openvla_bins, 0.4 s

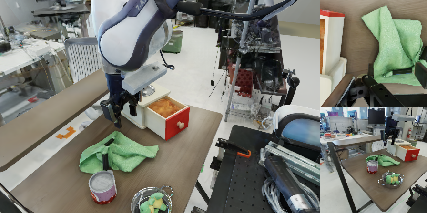R -102 39 655, 2 82 57, -57 48 -67, 65. Camera 528, 0 -83 -56

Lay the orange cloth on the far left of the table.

160 109 155 129 147 141 191
